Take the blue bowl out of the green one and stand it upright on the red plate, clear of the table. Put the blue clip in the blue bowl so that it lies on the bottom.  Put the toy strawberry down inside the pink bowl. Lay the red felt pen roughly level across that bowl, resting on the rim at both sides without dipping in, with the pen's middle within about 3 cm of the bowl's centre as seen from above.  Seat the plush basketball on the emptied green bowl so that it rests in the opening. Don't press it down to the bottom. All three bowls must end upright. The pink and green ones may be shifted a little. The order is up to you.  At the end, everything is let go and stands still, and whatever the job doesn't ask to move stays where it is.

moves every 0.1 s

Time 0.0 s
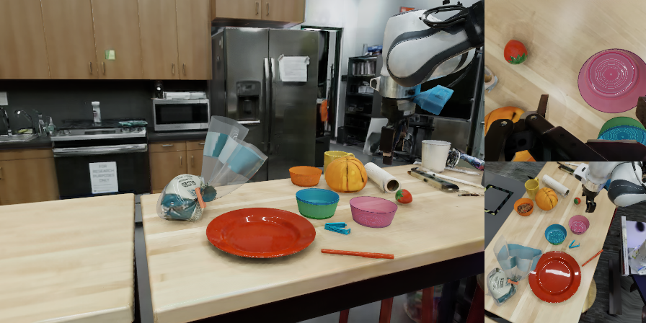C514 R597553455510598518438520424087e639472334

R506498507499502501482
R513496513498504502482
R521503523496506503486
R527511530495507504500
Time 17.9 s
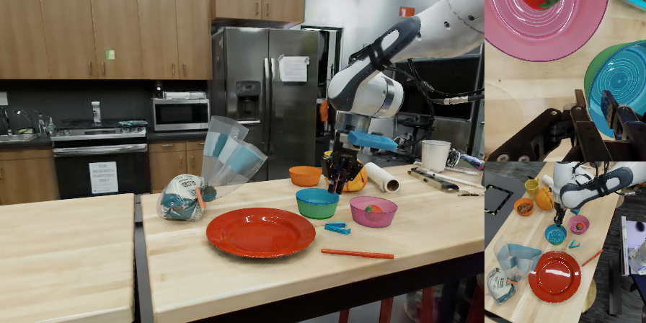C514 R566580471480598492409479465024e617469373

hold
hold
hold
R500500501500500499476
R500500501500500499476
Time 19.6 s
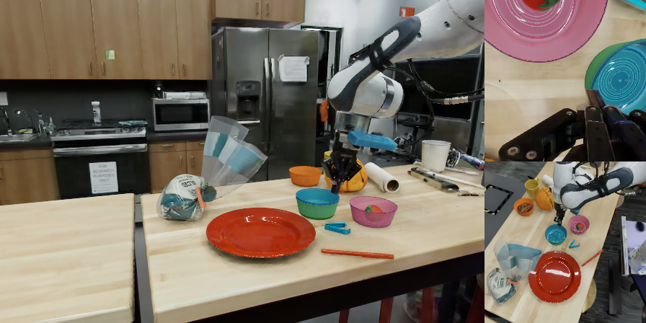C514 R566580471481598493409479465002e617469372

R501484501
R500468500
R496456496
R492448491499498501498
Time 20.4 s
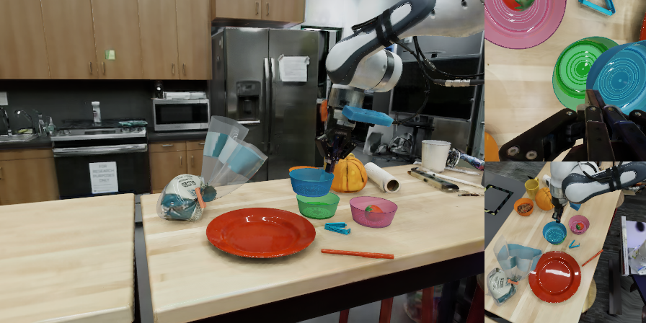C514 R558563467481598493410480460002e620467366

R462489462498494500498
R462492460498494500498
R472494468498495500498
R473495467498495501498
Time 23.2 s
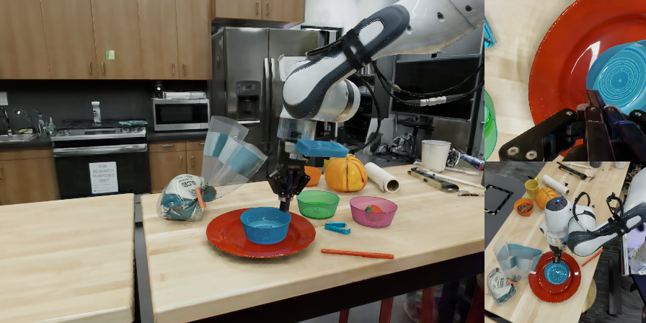C514 R525579437486598489419482444002e612468366

R493503495499498503498
R493503495499498503498
R495503496499498503498
R497502498
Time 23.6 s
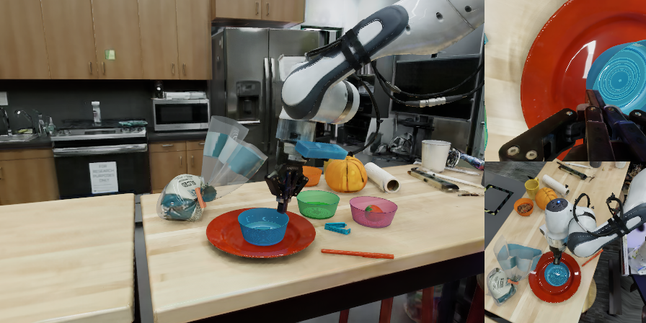C514 R523580436484598488421480442002e612468366

hold
hold
hold
hold
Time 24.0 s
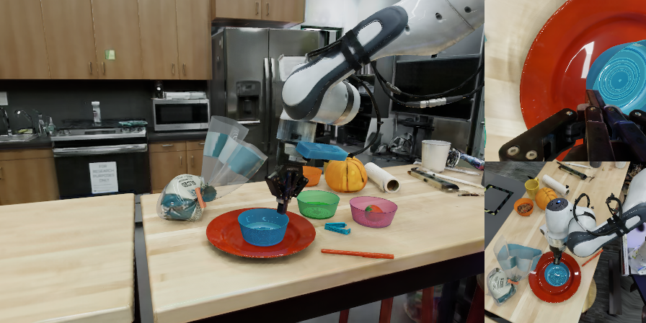C514 R524580436483598488421479442002e612468367

hold
hold
hold
R500500500500500500528
R500500500500500500528
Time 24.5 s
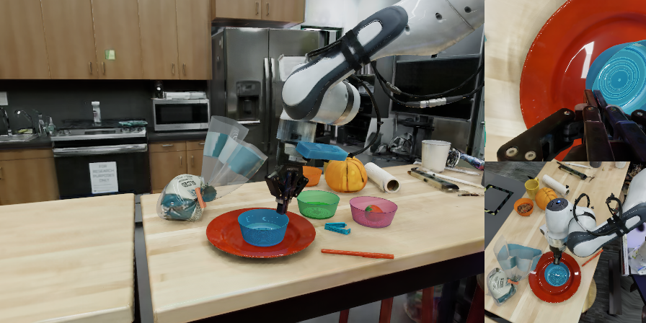C514 R523580436483598488421479442009e612468367

R500500500500500500525
R500500500500500500515
R500500500500500500506
hold
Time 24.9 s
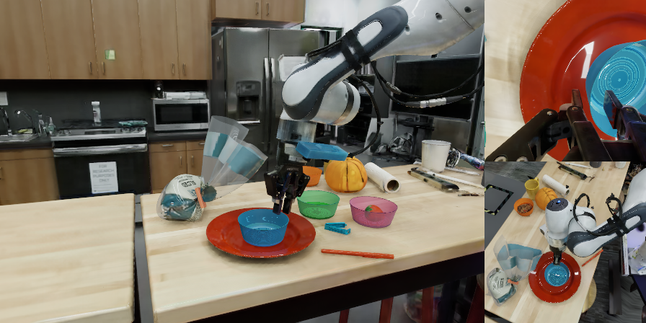C514 R523580436483598488421479442029e612468367

hold
hold
R504489501501499500514
R508478503502498500514
R523477506505495499511
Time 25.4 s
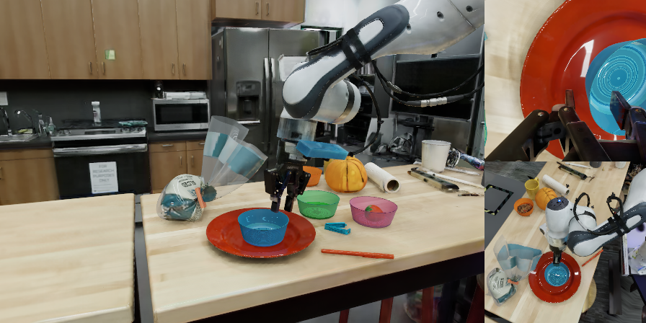C514 R524578437482598489422479441043e613468366

R538478507507492498500
R540485504506492497500
R549494501506491497500
R553502500507490496500
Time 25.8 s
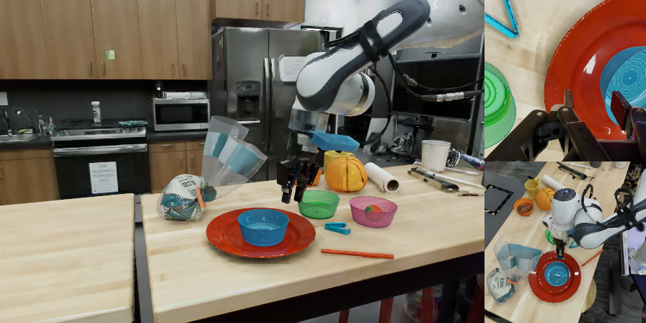C514 R532575439483598493427483434044e619467362

R558506501508490496500
R558510503510490496500
R553512503510490497500
R547511502510491497500
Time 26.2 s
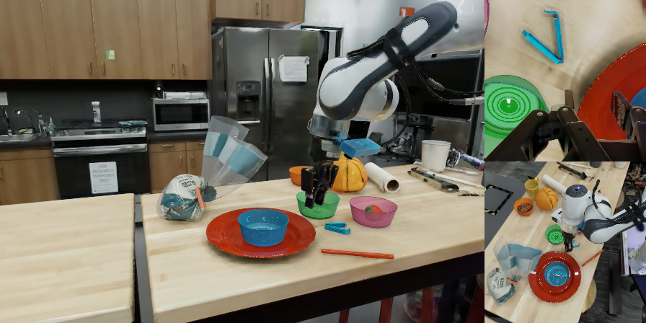C514 R546578440486599499433489427044e625467357

R540510502508492498500
R530506501507494498500
R523506502506495498500
R518507503506495498500
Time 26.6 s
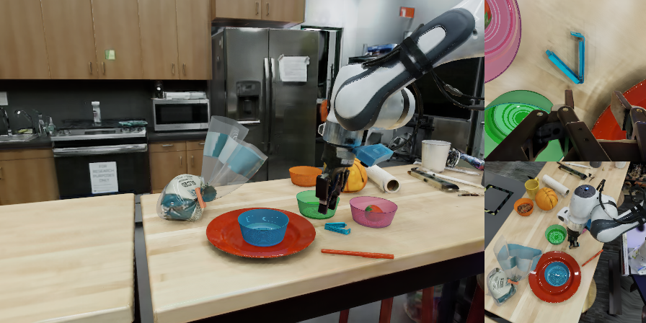C514 R552581440487599503437494423044e628467354

R516508503505496498500
R516508504505496498500
R515507504504497498500
R515506505504497498500
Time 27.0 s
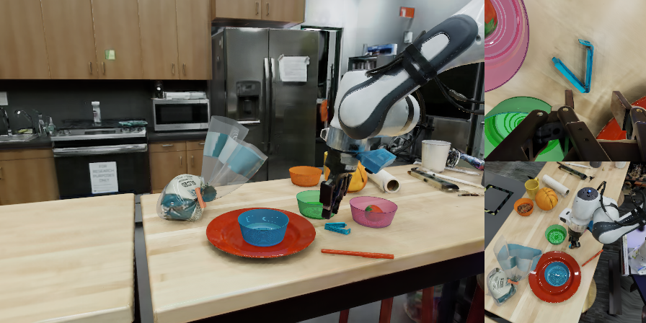C514 R554584440487599505439496420044e629467354

R514506505504497498500
R514505505504497498500
R512503505504498498500
R510501504503499498500
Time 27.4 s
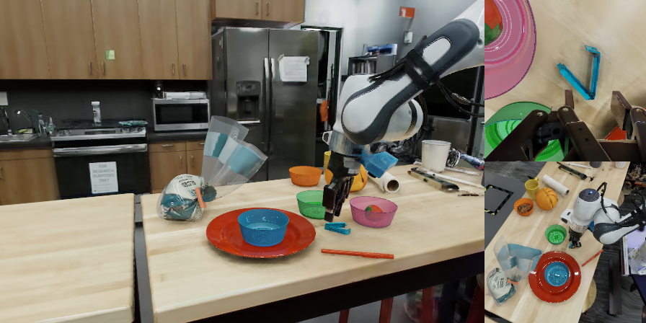C514 R556586441487599506441497419044e629467354

R509500504503499498500
R508499504503499498500
R508498504503499498500
R508498504502499498500
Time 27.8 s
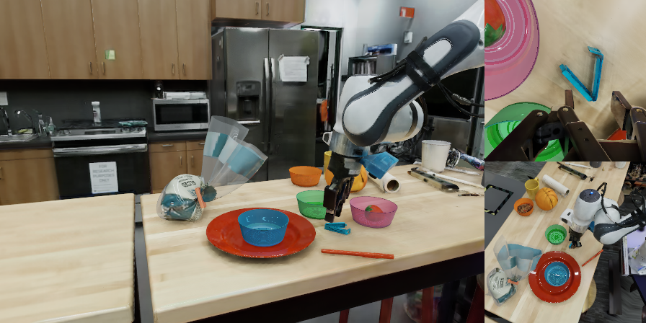C514 R557586441488599507442498419044e629467354

R507498503
R505498501
R502498500
R501499498
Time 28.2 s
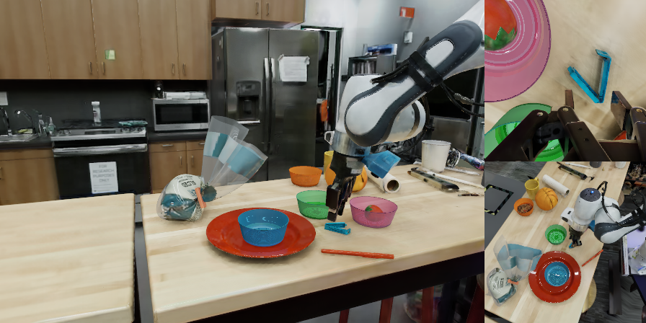C514 R558586442488599508442500419044e629467353

R500499498
hold
hold
hold
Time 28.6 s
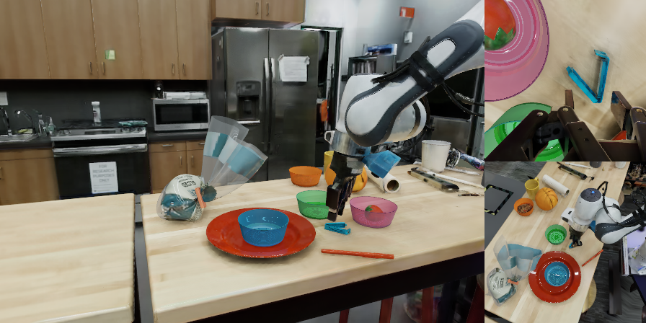C514 R558586442489599508442500419044e629467353

hold
R499506500
R498510500
R497514501
R496515502
R495516504
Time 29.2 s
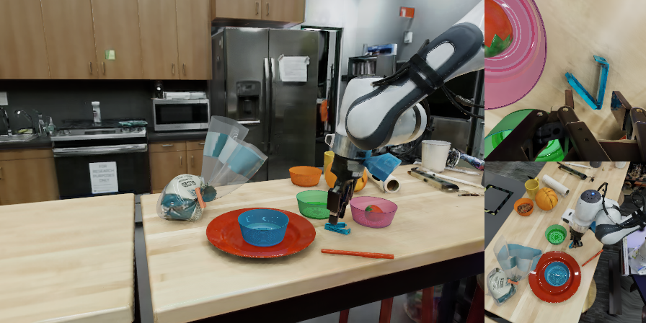C514 R559588441489599508442500419044e629467353

R494516504
R493515505
R493515504
R493511504
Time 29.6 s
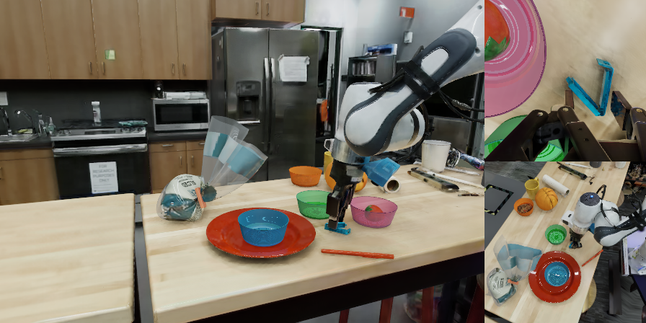C514 R559591441490599508442500419044e627467355

R494509503
R494506503
R494505503
R494504503
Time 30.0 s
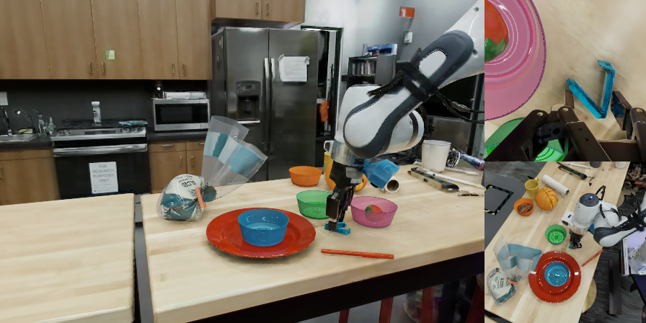C514 R559592441490599508442500419044e626467356

R494504503
R494504502
R495503501
R495502500
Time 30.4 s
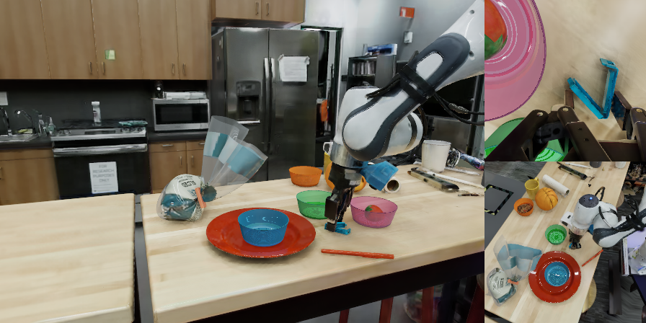C514 R558593442489599508442500419044e625467357

R496500500
R497499501
R499498501
R500499501
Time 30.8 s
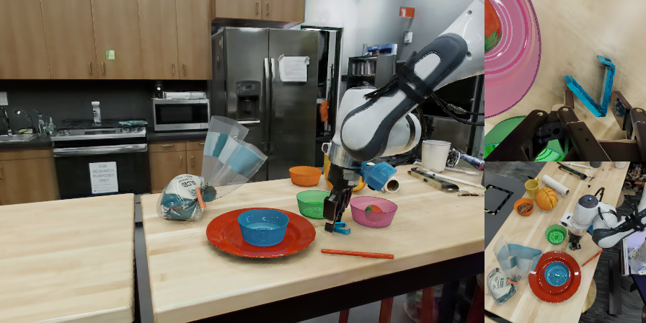C514 R557593442489599508442500419044e625467358

R500499501
hold
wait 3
R501500500500500500460
R501500500500500500460
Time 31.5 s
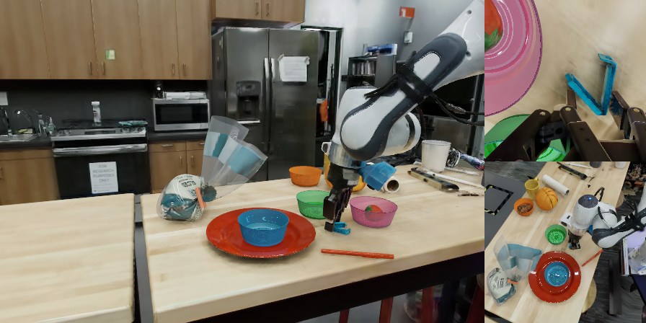C514 R557593442489599508442500419035e625467358

R501500500500500500460
R501500499500500500470
R501500499500500500480
R501500499500499500490
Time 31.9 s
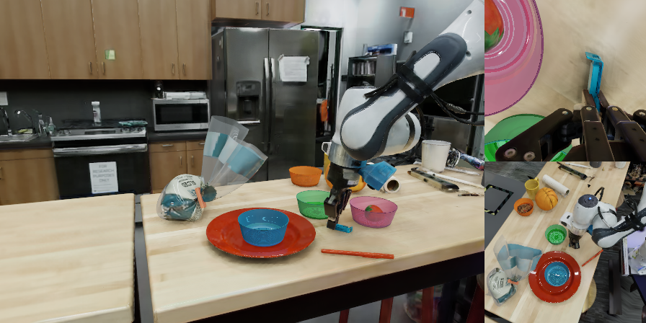C514 R557593442488599508442500419008e625467358

R501500499500499500492
R501500499500500500492
R500489497500502499492
R499477496500505499492
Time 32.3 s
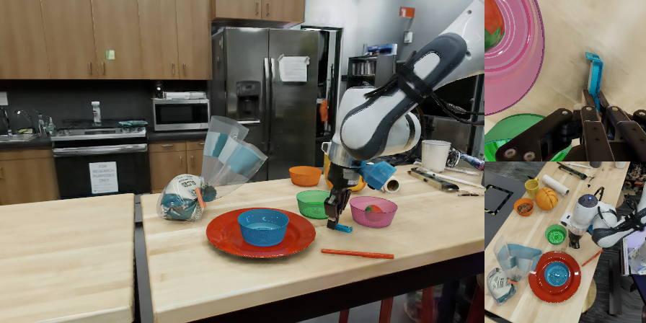C514 R557593442488599508442500419008e625467357

R484467492499512499492
R469460488500518499492
R459463485500521499492
R455469484500521498492
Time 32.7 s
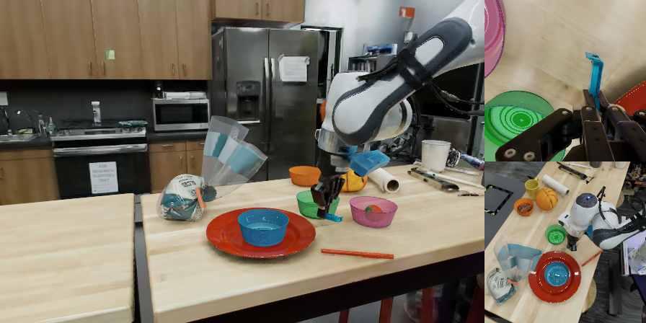C514 R548583440489599509431498427008e626467354

R459477486500520498492
R460482488500520498492
R459486490500521497492
R460489492500520497492
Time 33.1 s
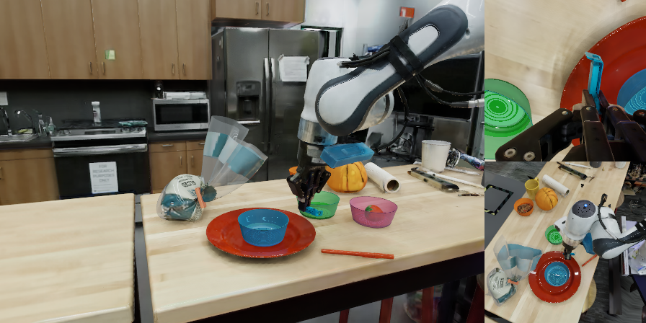C514 R535577435489599510419497441008e623467354

R457491493500520496492
R456492493500520497492
R457494494500520497492
R455498494501520497492
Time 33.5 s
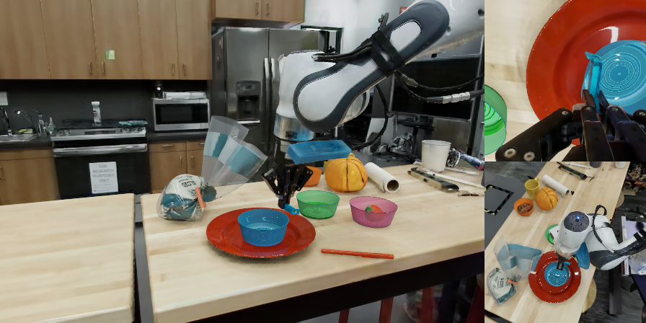C514 R523574432491599511410497456008e617467357

R454502493501521497492
R465504495501516497492
R476516498500513497492
R487524501500510497492
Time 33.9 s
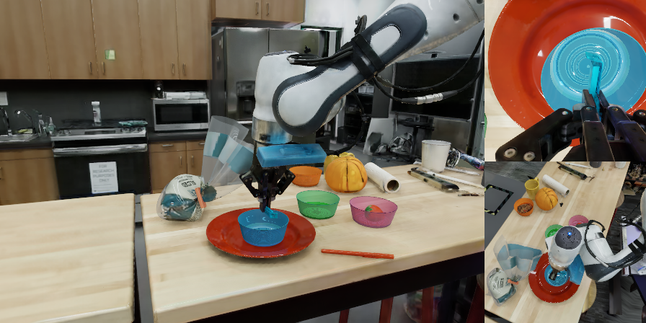C514 R513576430494599512405498469008e610468362

R493526502501508497492
R495525503501506498492
R494522502502504499492
R494519502502503500492
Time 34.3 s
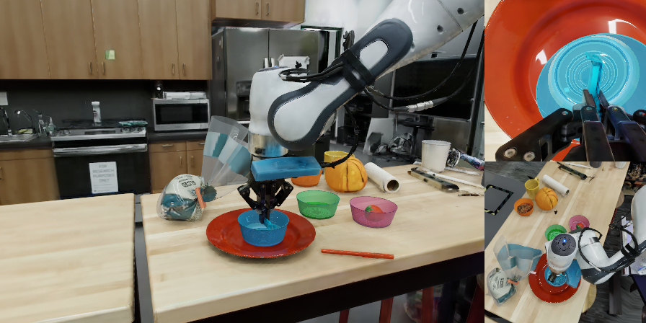C514 R512583430497599511404500473008e607469366

R495516502503502501492
R496514502503502501492
R497513501503502501492
R499513500502502500492
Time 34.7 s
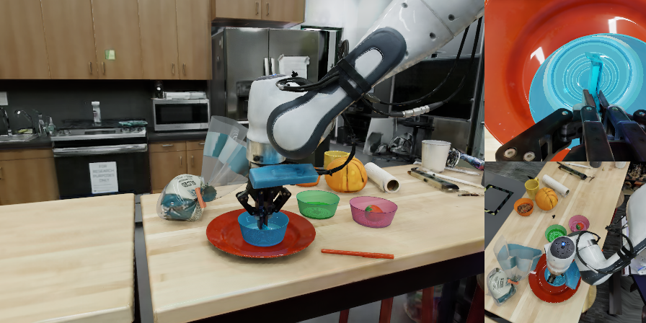C514 R511587430497599511404500473008e605469368

R499513500502502500492
R499512500502502500492
R499509500503502501492
R499506500503502501492
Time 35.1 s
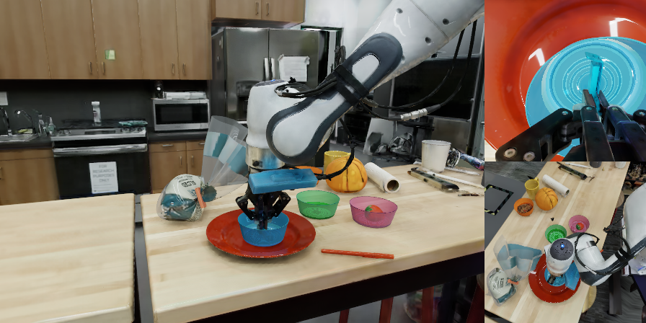C514 R511590430497599511404500473008e604470369

R500503500503502501492
R500502500503502501492
R500502500502502500492
R500502500502502500492
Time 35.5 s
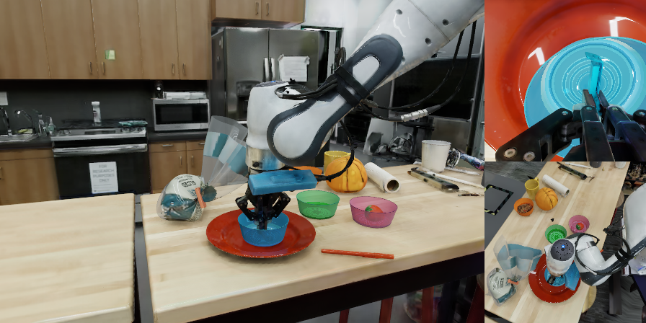C514 R511590430497599512404500473008e603470369

hold
hold
hold
R501500502
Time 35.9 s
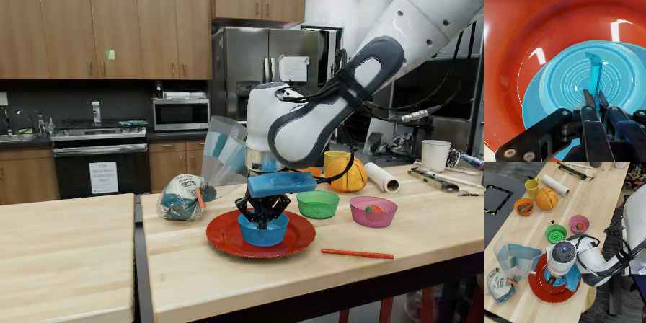C514 R511590430497599513403500475008e603470369

hold
hold
hold
hold
hold
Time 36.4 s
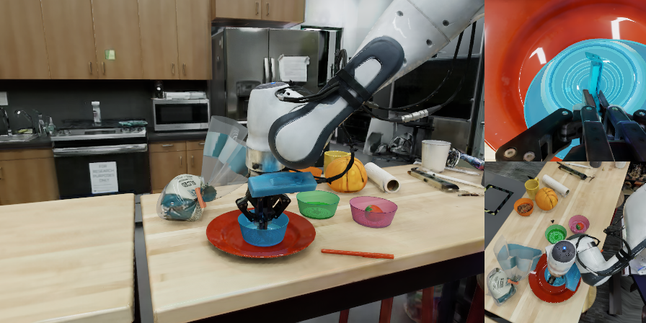C514 R511590430497599513403500475008e603470369

R500499500500500500522
R500499500500500500522
R500499500500500500521
R500499500500500500511
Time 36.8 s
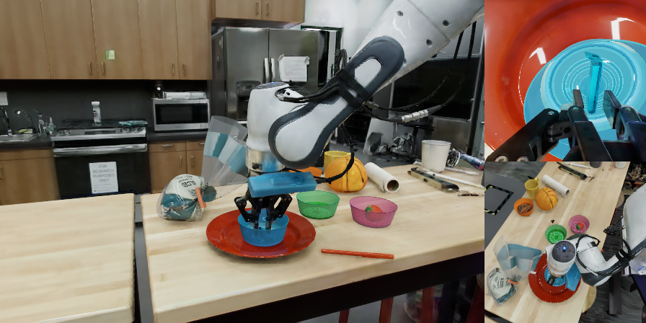C514 R511590430497599513403500475029e603470369

hold
hold
hold
hold
R501484498500500500540
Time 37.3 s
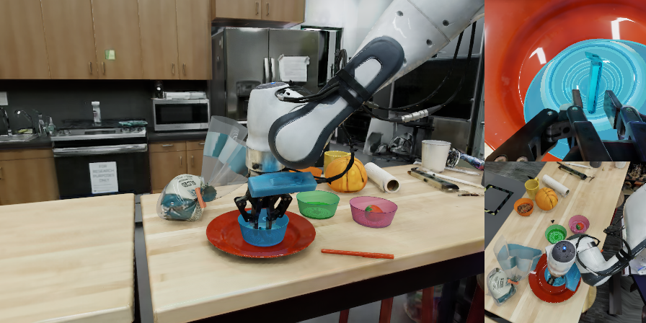C514 R511590430497599513403500475031e604470368

R501468496500500500540
R505456496500502500537
R510449495499503500527
R522456502497506500518
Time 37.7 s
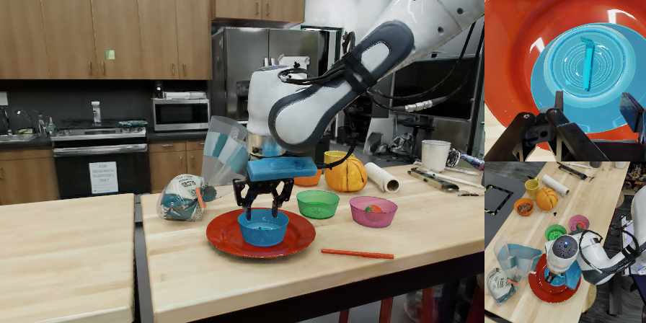C514 R511580431496599515403499477065e607469365

R532466509496508500508
R538476516495508499500
R542485521495508499500
R544490522495508500500
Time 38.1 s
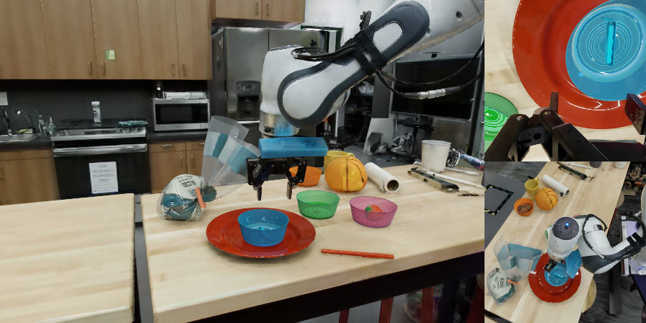C514 R520572438497599515401499487070e613467361

R544493522495509500500
R535495513495506500500
R535495512495506500500
R536495513495507501500
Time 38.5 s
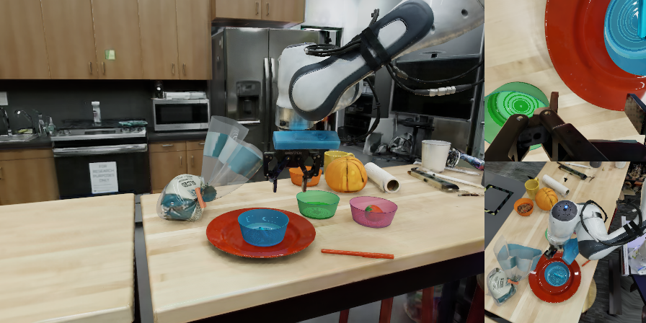C514 R530570446498599513400498496070e615467360

R540494517495508501500
R533495512495506501500
R533495513495506501500
R534495514495506501500
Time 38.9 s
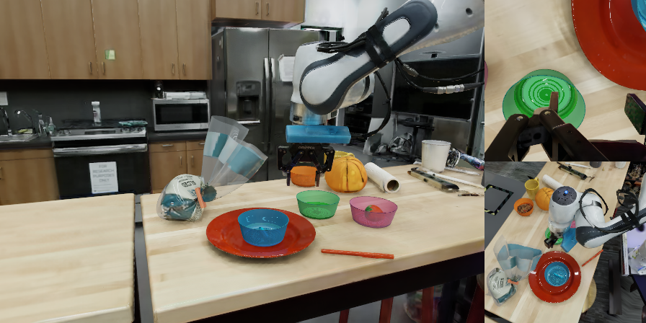C514 R540569453498599512400497505070e617467360

R537495518495507501500
R530495513495505501500
R530495516495506501500
R529494519495507501500
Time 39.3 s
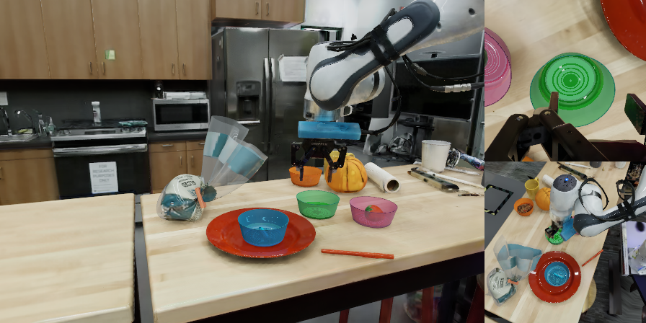C514 R549568460499599512401497513070e618467360

R531492524495508501500
R524493519495506501500
R523494522494506501500
R522496526494506501500
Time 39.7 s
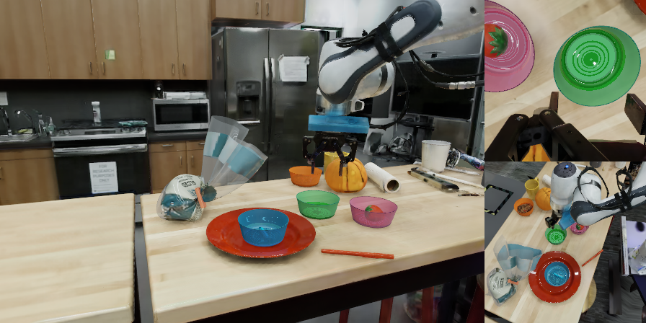C514 R558566467499599511402497522070e619467361

R524496532494508501500
R518498526494506501500
R517499529494506501500
R517499531494506501500
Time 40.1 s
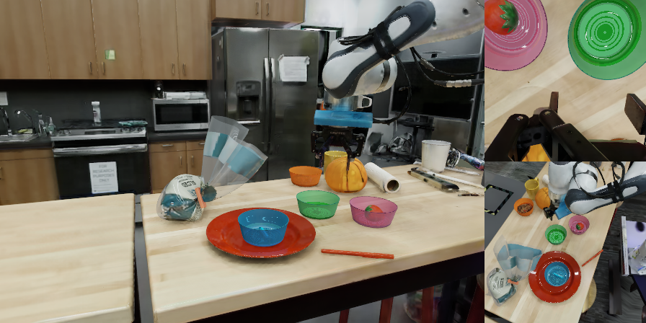C514 R566564475499600510405496530070e618467365

R519497536494507501500
R515498529494506501500
R514498532494506501500
R514499534494507501500
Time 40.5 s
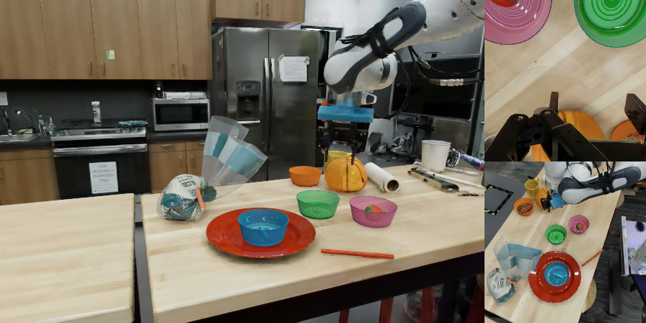C514 R572563485500600508407497538070e616468371

R516498539494508501500
R512499532494506501500
R513500534494507501500
R513500536494508501500
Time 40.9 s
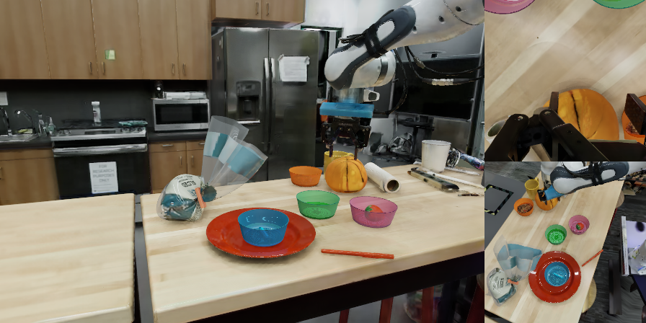C514 R578562495500600507411497545070e614470379

R515499540494509501500
R511500532495507501500
R511502533495508501500
R510504532495508501500
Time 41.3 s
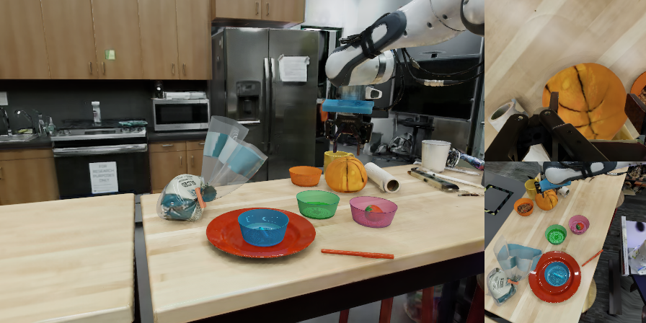C514 R583561505501600506414498551070e613473386

R510504531495508501500
R509504529495508501500
R506504523495506501500
R503507518495506501500
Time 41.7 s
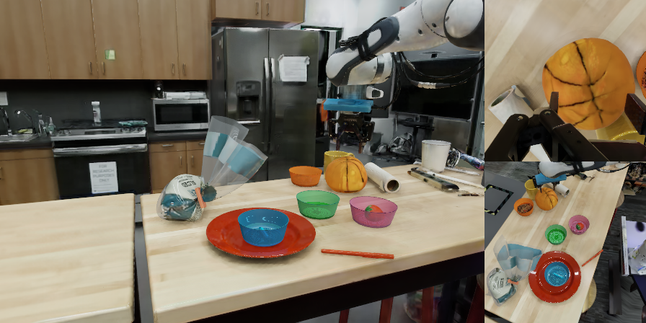C514 R588561513501600504418499557070e611477393

R500509514495505501500
R499510511496504501500
R499510509496504502500
R499509507496504502500
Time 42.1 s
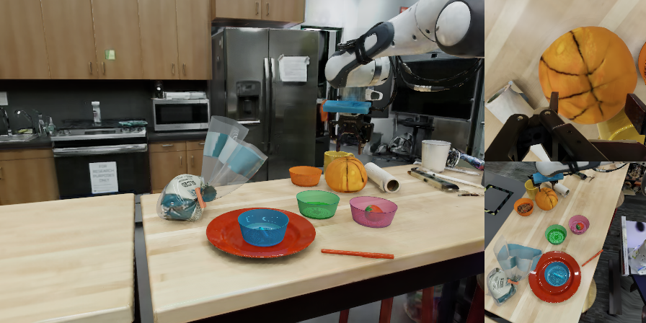C514 R589563517501600503420499560070e610479397

R500509506496504502500
R500509506496503501500
R499508504496503501500
R497506502496502501500
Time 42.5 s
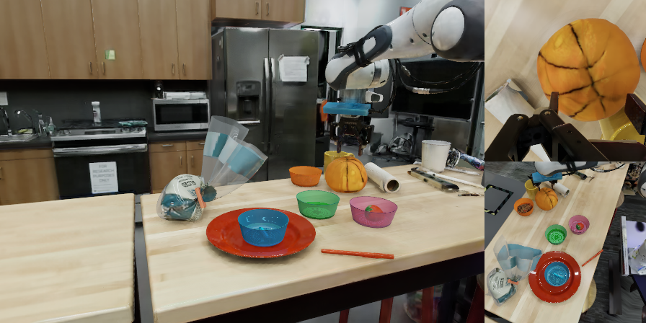C514 R590565519501600503421499562070e610480399

R496505500496502501500
R496503499496501501500
R496503498497501502500
R496503498497501502500
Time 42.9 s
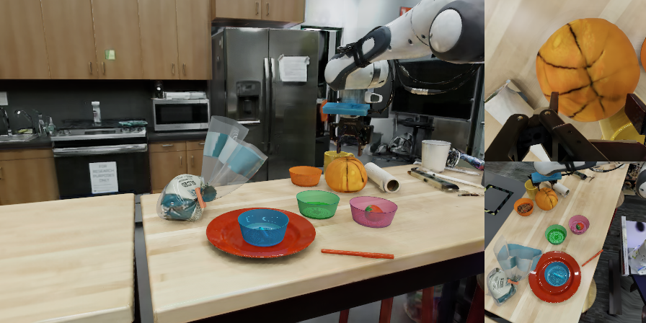C514 R590565519501600502422500562070e610481400

R497503499497501501500
R498502499
R498501500
R498501500
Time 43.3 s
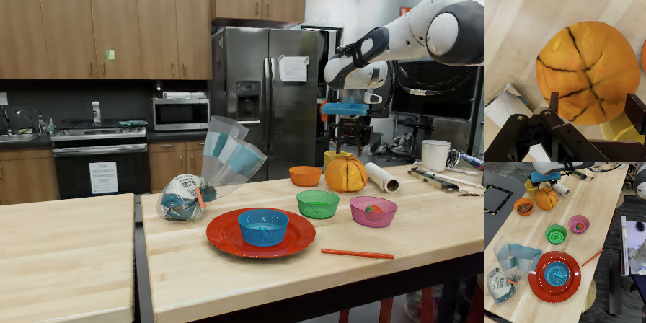C514 R589566519500600500422500563070e609482401

hold
hold
hold
hold
